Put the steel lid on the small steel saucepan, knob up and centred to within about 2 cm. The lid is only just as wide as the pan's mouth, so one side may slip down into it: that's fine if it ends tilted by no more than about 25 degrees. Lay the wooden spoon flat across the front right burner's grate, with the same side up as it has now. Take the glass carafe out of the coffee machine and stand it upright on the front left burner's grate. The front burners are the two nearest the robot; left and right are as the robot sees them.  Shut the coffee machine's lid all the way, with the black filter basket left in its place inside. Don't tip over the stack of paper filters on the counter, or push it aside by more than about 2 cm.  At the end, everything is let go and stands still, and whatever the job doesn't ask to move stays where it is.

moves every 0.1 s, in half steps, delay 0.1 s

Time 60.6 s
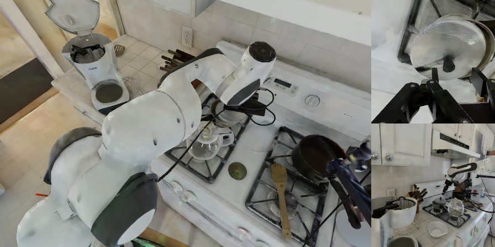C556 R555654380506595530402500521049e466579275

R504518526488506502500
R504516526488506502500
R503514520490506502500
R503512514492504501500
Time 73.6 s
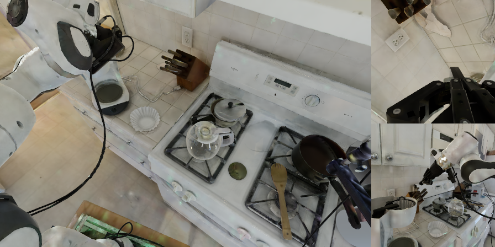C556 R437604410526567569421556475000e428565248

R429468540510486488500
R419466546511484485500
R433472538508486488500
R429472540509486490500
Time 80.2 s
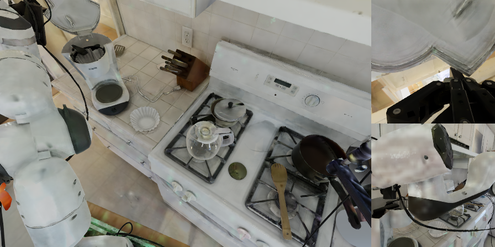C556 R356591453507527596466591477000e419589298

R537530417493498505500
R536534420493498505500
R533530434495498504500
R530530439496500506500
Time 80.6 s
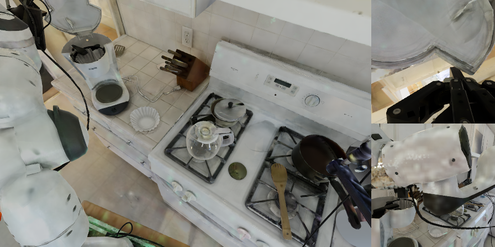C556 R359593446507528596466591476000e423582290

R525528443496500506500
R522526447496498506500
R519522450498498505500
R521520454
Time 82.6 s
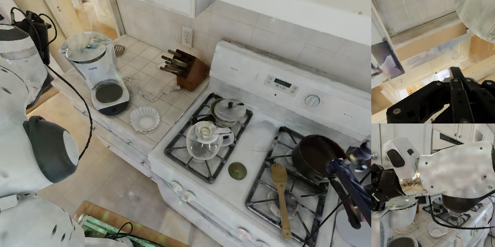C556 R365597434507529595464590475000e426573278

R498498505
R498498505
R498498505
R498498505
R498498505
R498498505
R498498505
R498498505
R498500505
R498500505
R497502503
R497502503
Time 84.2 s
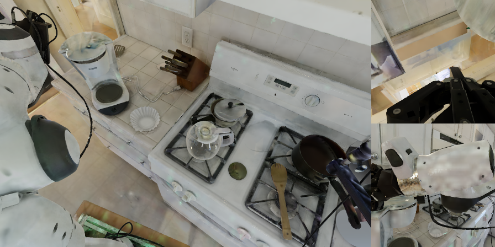C556 R364598435506529595463590475000e426574279

hold
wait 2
R488490475499500498540
R478480453499500498540
R474474437500500500540
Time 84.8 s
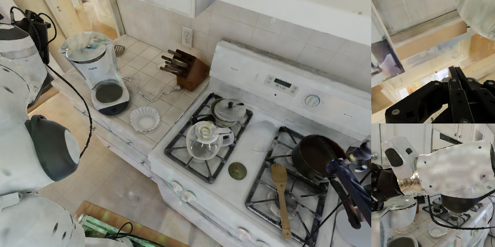C556 R362597434505529596464590475013e425573278

R487480443499502498540
R496488439497506499536
R502496444496506500528
R505500445496508500519
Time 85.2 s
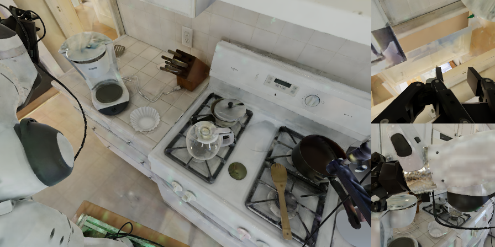C556 R357592429503527596464590475047e425572275

R506500448495508498510
R509502452495508498500
R511502455495508498500
R512504457497508497500
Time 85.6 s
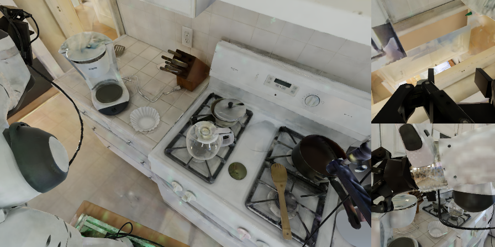C556 R355591425502528596464590475058e424571271

R512504459497510497500
R512504459497510497500
R514506465496508500500
R516508470496508500500
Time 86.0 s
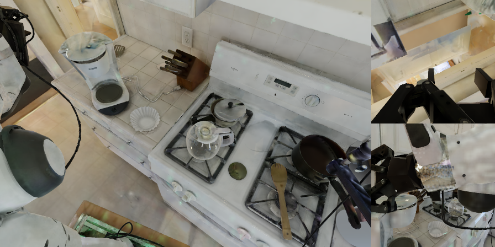C556 R354590422503528596465590475058e424570269

R518510474496508500500
R519510478496508500500
R519510478496508500500
R519510478497508499500
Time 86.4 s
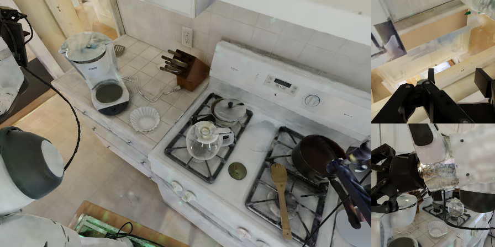C556 R354590421504529596464590475058e424569268

R518506480497508499500
R513504484
R507502491
R503500497
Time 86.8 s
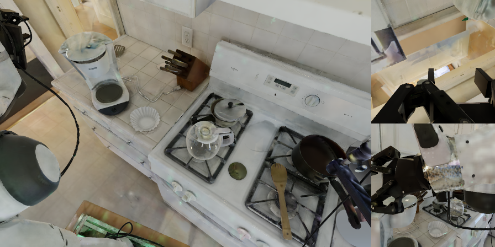C556 R356591418507529595464590475058e424569266

hold
R500500504
R498500505
R496500506
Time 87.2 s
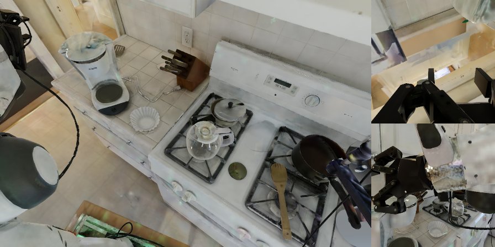C556 R357591418507529595464590475058e424569265

R495500504
R495500504
R495500504
R496500506
R498500505
R498500505
R498500505
R497500503
R497498503
R497496503
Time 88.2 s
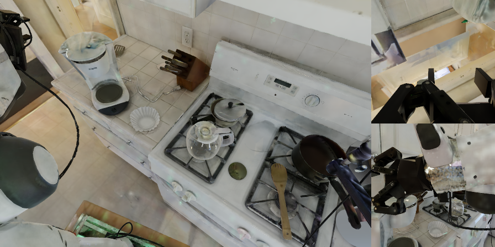C556 R357591418507530595464590475058e424569265

R497496503
R497496503
hold
hold
hold
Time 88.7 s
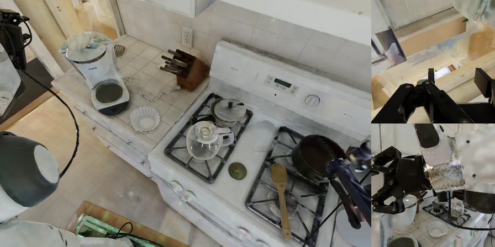C556 R356591419507530595463590475058e424569266

hold
hold
hold
hold
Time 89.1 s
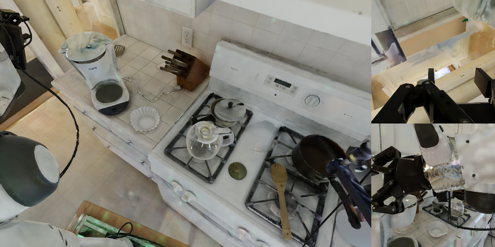C556 R356591419507530595463590475058e424569266

hold
hold
hold
hold
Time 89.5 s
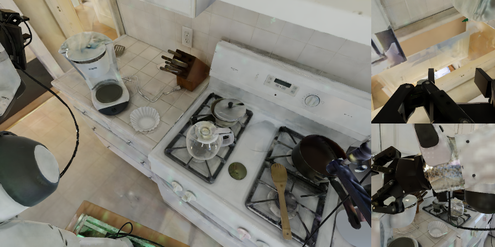C556 R356591419507530595463590475058e424569266

hold
hold
hold
hold
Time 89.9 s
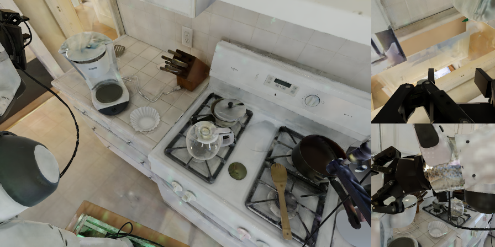C556 R356591419507529595463590475058e424569266

done
